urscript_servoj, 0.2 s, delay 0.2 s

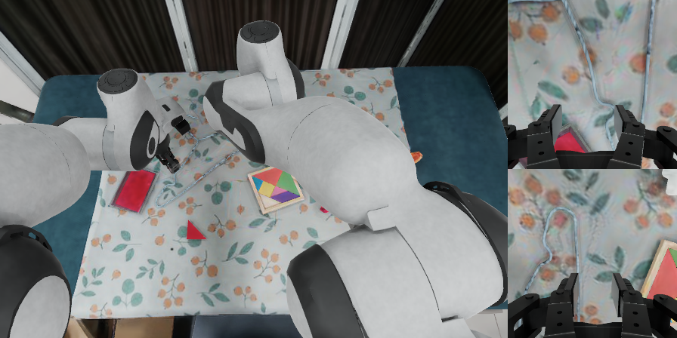R joints 21 44 -3 -85 3 128 25, 683 -27 95, 0 0 -100, -81 -59 0, 30. L joints -3 30 0 -115 0 145 1, 604 218 68, 0 0 -100, -75 -66 0, 47. Camera 223 -24 860, 41 2 -91, -1 -100 -2
servoj([0.3680, 0.7622, -0.0588, -1.4767, 0.0590, 2.2393, 0.4348]) # right
rq_move(164) # right
servoj([-0.0453, 0.5175, -0.0039, -2.0099, -0.0001, 2.5236, 0.0099]) # left
rq_move(113) # left

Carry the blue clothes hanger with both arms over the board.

servoj([0.3873, 0.8157, -0.0569, -1.4182, 0.0506, 2.2309, 0.4618]) # right
rq_move(190) # right
servoj([-0.0838, 0.5310, 0.0162, -1.9796, -0.0184, 2.5054, -0.1168]) # left
rq_move(191) # left
